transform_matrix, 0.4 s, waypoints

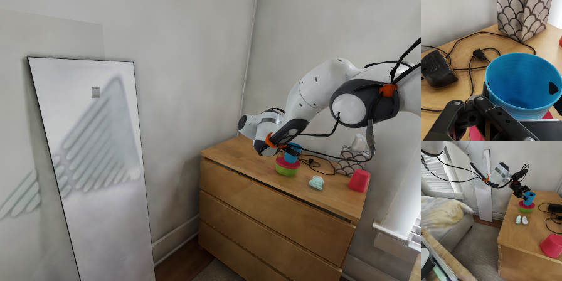R 640 -345 119, -29 -84 -45, -93 35 -7, 69. Camera 164 589 516, 71 -60 -36, -62 -78 7
matrix: -0.216 -0.933 -0.289 0.640 -0.403 0.355 -0.844 -0.345 0.889 -0.066 -0.453 0.119; gripper: 0.069

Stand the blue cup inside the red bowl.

matrix: -0.147 -0.939 -0.312 0.649 -0.406 0.345 -0.847 -0.347 0.902 0.002 -0.431 0.069; gripper: 0.030
